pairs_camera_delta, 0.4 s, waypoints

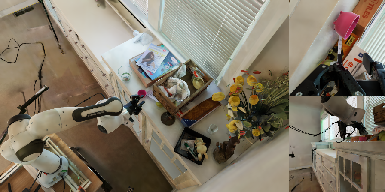R -11 21 1301, 62 -45 64, -15 -87 -47, 42. Camera 1245, 0 -45 -89

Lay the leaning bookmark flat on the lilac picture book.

position x=+17 y=+7 z=-6 rotation rx=-0.4 ry=+1.5 rz=+1.9 grip=+1
